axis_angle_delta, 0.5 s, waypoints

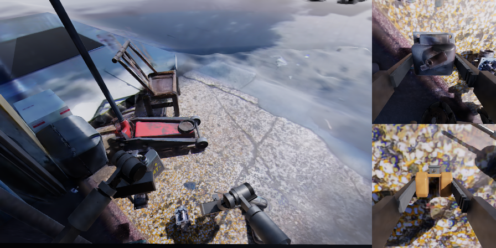R 475 -122 24, 26 4 -97, 21 -98 1, 46. L 458 213 177, 0 0 -100, 20 -98 0, 58. Base. Camera 145 -1 941, 71 2 -70, 1 -100 -2

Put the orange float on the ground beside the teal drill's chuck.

right position: 0.0 0.1 0.0; rotation: 0.93 -0.25 -0.27 0.7; gripper: 8.6
left position: -2.0 -5.0 0.0; rotation: 0.26 0.01 -0.96 0.5; gripper: 3.5
base: 0.0 0.0 -0.1
